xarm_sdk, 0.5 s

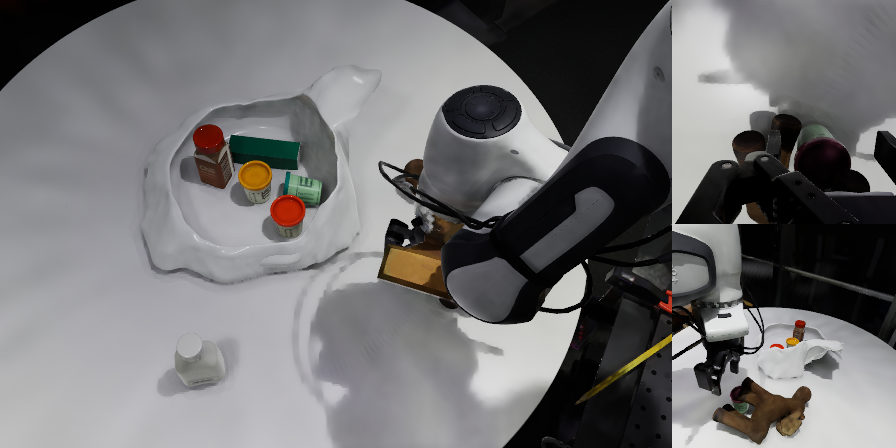R 434 33 89, 0 2 -100, 98 18 0, 68. Camera 349 443 929, 25 -43 -87, -87 -49 0
arm.set_servo_cartesian([433.8, 33.0, 89.0, -180.0, -1.1, 100.5])
arm.set_gripper_position(690)

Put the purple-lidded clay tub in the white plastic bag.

arm.set_servo_cartesian([449.4, 2.0, 45.1, -180.2, -0.1, 100.5])
arm.set_gripper_position(682)
